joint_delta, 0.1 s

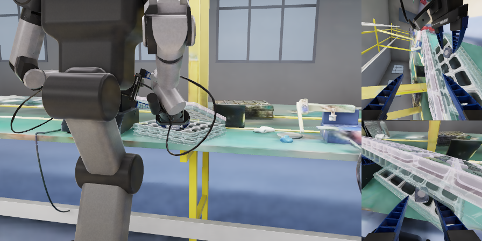R joints 49 -24 23 -116 117 8 32, 194 -203 58, 84 14 -52, 16 -99 0, 64. L joints -7 23 -30 -106 -96 -49 59, 265 -103 179, 10 -96 -27, -29 23 -93, 102. Camera -1062 -526 328, 96 23 -18, 23 -97 0

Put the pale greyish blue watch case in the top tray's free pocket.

R502560462495498441471492
